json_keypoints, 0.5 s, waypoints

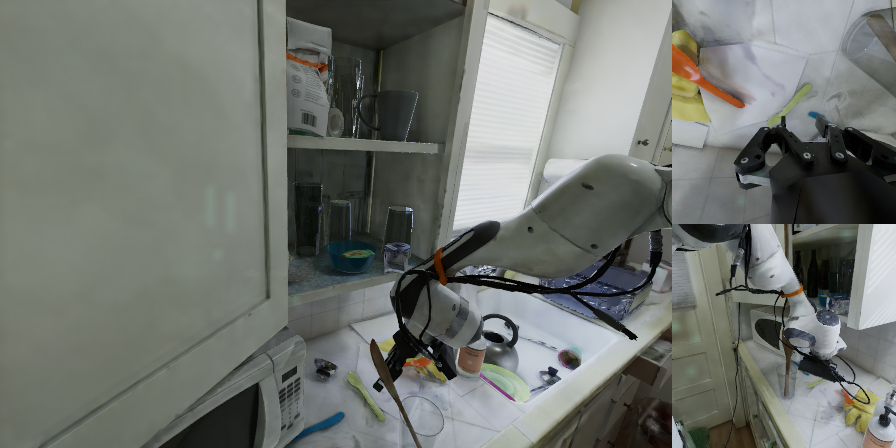R 587 -17 262, 36 30 -88, -37 91 16, 58. Camera 298 494 825, 65 -71 -27, -73 -68 5
{"arm": {"points": [543.1, -52.9, 367.5, 601.0, -52.4, 255.5, 572.1, 18.5, 267.7]}}

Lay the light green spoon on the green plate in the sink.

{"arm": {"points": [562.7, -40.9, 307.5, 621.8, -43.2, 196.0, 593.1, 28.7, 206.8]}}
